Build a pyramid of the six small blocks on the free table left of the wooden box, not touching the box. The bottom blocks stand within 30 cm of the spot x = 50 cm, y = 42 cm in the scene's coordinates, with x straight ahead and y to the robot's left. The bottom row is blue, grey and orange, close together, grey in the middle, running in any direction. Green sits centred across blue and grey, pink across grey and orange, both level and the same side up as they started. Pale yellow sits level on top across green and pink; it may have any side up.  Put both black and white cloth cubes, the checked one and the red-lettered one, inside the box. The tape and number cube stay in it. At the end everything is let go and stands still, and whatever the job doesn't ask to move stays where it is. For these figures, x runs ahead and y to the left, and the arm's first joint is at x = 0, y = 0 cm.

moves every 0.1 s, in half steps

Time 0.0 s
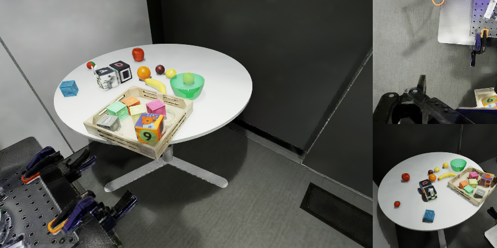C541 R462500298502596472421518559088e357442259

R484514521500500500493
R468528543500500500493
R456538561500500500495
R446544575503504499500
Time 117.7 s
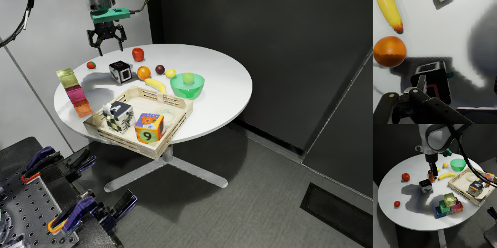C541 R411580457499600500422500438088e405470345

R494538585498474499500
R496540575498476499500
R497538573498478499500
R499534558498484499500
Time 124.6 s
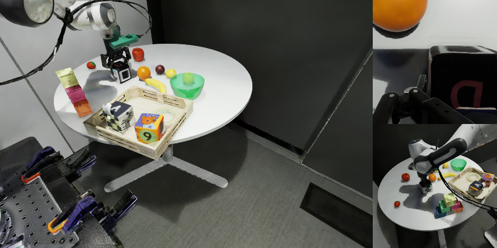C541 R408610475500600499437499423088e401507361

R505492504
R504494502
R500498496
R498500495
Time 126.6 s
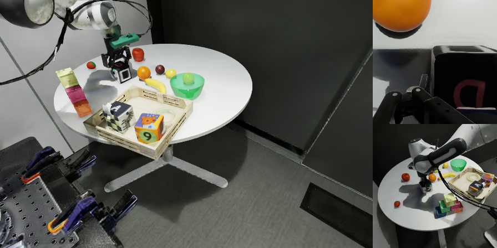C541 R408610475500600499436499423080e401507361

R499496497500500500460
R501496498500500500460
R501494498500500500460
R500490500500500500460
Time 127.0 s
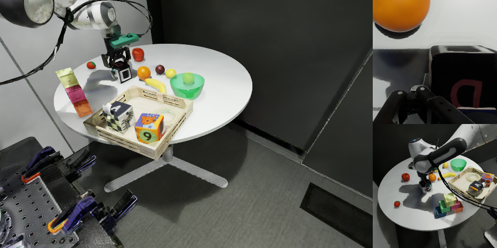C541 R408610475500600499436499423076e401507361

R500466500
R500442500
R499420497
R499406497
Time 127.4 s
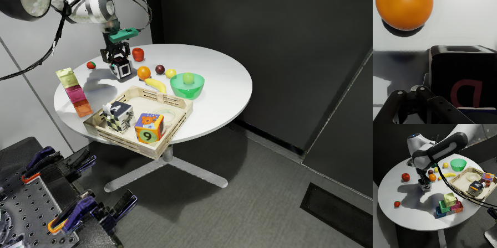C541 R408602476500600500436500423076e401503361

R498400495
R496402494
R497406492
R498408490
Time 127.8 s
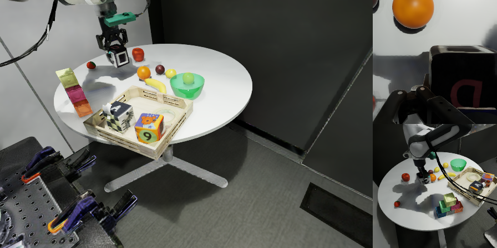C541 R409587476500600499436500423076e401494359

R507416475499510502490
R515424461499520502490
R526438439499532502490
R533450425500542500490
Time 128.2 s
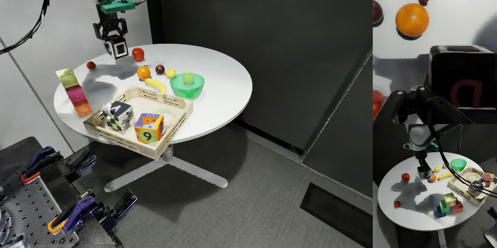C541 R412576471499600499430498429076e403484354

R536462417500546500490
R535472415503548499490
R535480415503550497490
R535486415506550496490
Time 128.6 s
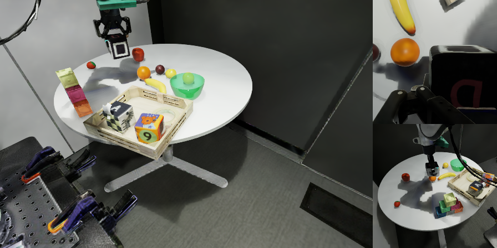C541 R418572459498600497416497446076e406472346

R537490416506550496490
R539494416506550496490
R540496417506548496490
R541496420506548496490
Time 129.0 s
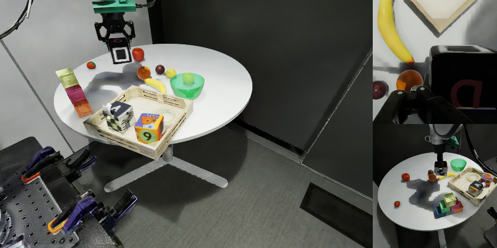C541 R425573446497600497406496467076e407462337

R540500424507548494490
R540500428507548494490
R539504432507548494490
R538506434507548494490
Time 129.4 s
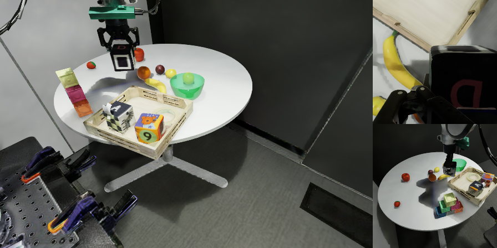C541 R432575432498600496401497489076e407455330

R537510435509548495490
R537512440509548495490
R536516442509548495490
R537520444507548494490
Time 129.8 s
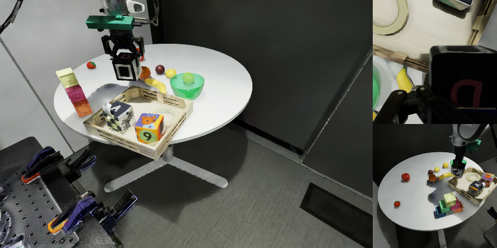C541 R438579420498600497401498512076e406451325

R535528450507546494490
R533534453509546495490
R530546467509544495490
R526554474509542495490
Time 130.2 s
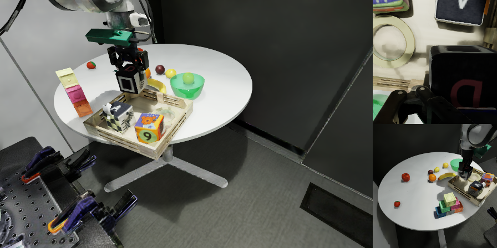C541 R443586408498600497406499534076e406450322

R518566495507530494490
R509572515508518497490
R504560530508508497490
R503560538506504496490
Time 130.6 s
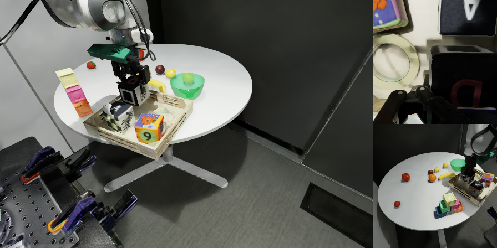C541 R444595404497600498410499543076e409451324

R506554542506502496490
R508550543507502494490
R509544543505500493490
R509534543505500493490
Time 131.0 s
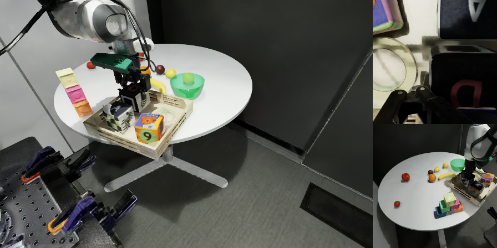C541 R444601403496600498410497544076e411454327

R509528545505500493490
R510526548506500492490
R512526549506498492490
R512526547506498492490
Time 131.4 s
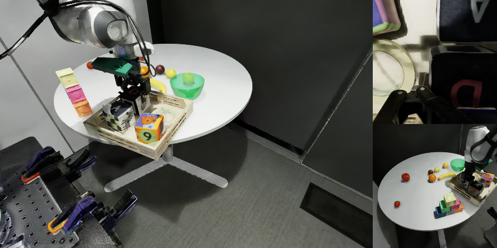C541 R443604403496600498410497544076e412456328

R512528547505498493490
R512526547503498493490
R512520547503498493490
R513514549506498492490
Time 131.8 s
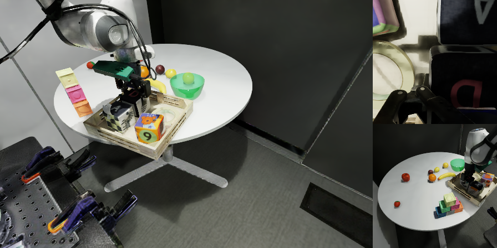C541 R443606403496600498410497544076e413457329

R513510549506498492490
R513508549506500492490
R512508547506500492490
R510508542505500493490
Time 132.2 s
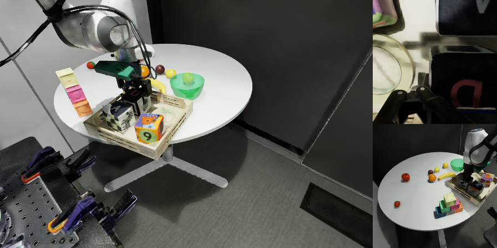C541 R444607406498600500410499544076e413458330

R506508531
R505504518
R506500507
R504498500
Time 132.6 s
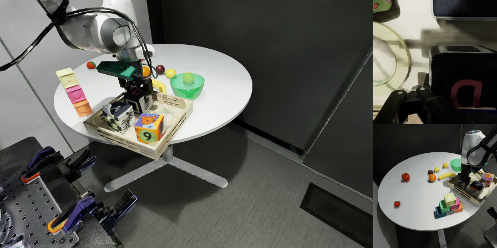C541 R445608410500600501410499544076e413460332

R502496496
R498496495
R498496495
R498496495
R498496495
R498496495
R498496495
R498496495
R498496495
R498496495
R498496495
R497496497
R497496497
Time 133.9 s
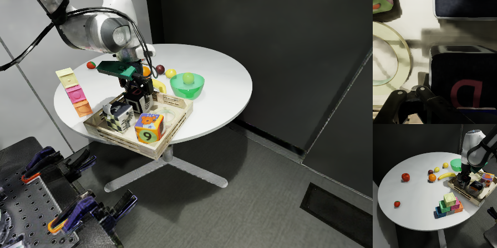C541 R445608409500600501410500544076e413460332

hold
hold
hold
hold
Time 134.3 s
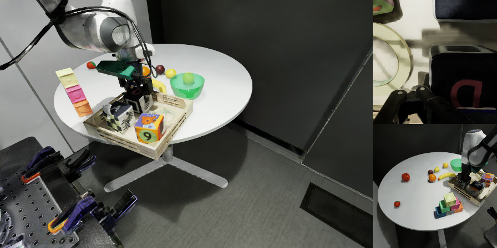C541 R445607409500600501410500544076e413459332

hold
R499502502499500502514
R499502502499500502512
R499498502499498502512
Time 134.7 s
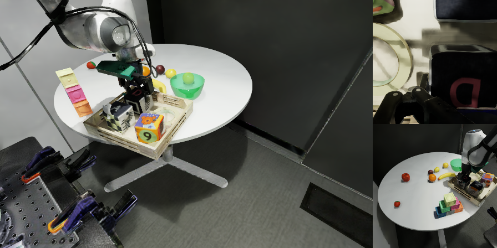C541 R445607409500600501410500544086e413459332

R499496502499498502505
R499474502
R499454502
R498432499
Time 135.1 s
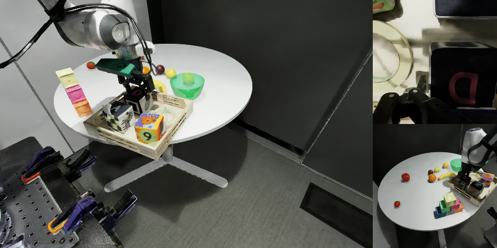C541 R446605410500600501410499544088e412458330

R497418497
R494412493
R491410490
R490412489
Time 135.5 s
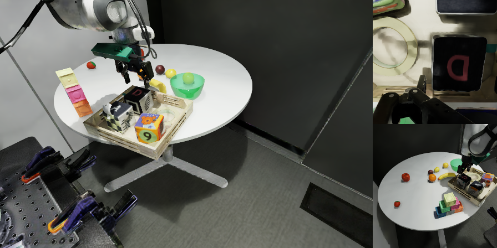C541 R446592410501600501410501544088e409452325

R490414489
R489440491
R489466491
R486488492
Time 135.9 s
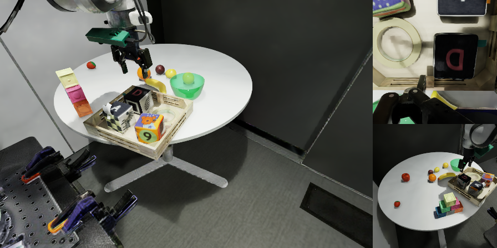C541 R446583410502600501410501544088e405448321

R488500493
R489504495
R490502498
R494500499
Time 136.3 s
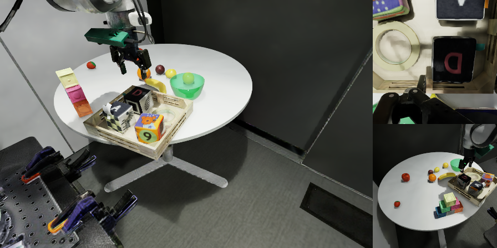C541 R445583409500600501410500544088e405448320

R496500500
R499498502
hold
R501498503
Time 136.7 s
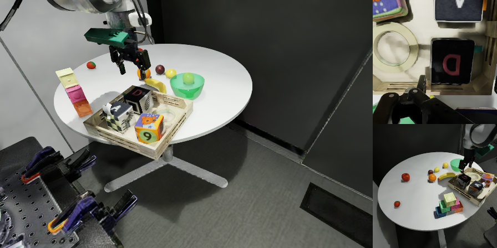C541 R445583409499600500410499543088e405448320

R503498503
R503498503
R503498503
R501498503
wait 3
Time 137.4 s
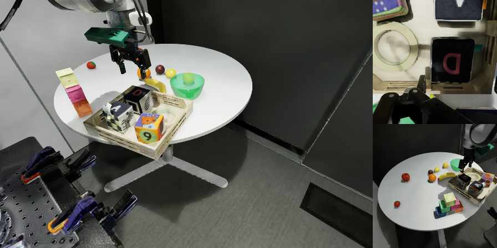C541 R445583409499600500410499543088e405448320

hold
hold
hold
hold
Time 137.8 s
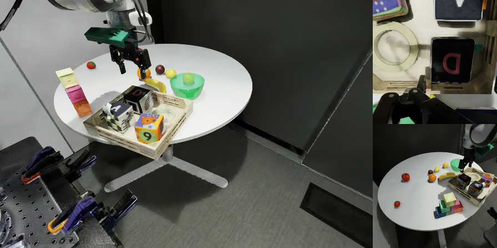C541 R445583409499600500410499543088e405448320

hold
hold
hold
hold
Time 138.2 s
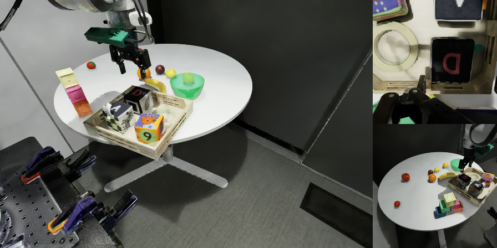C541 R445583409499600500410499543088e405448320

done
